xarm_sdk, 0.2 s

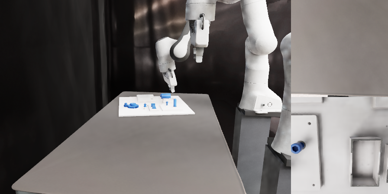R 431 -305 92, -21 -5 -98, 24 -97 0, 41. L 331 255 315, 1 -2 -100, 3 -100 2, 78. Camera 381 1052 374, 14 -96 -23, -99 -15 0
right.set_servo_cartesian([431.3, -304.5, 92.2, -179.7, 12.2, 13.7])
right.set_gripper_position(452)
left.set_servo_cartesian([331.0, 255.3, 315.0, 179.1, -0.6, 1.6])
left.set_gripper_position(850)

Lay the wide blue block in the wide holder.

right.set_servo_cartesian([438.9, -329.7, 93.4, -179.7, 12.2, 14.0])
right.set_gripper_position(466)
